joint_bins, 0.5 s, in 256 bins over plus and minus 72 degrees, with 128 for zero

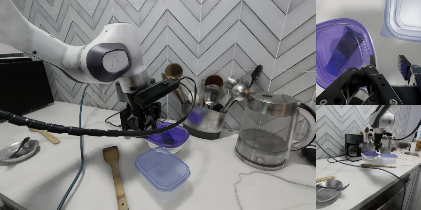R joints -7 8 -5 -113 -5 133 -84, 624 -139 117, 17 -13 -98, -95 24 -20, 40. Camera 242 -422 400, 78 51 -36, 53 -84 -3

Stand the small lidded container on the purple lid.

125 108 132 97 75 152 199 118
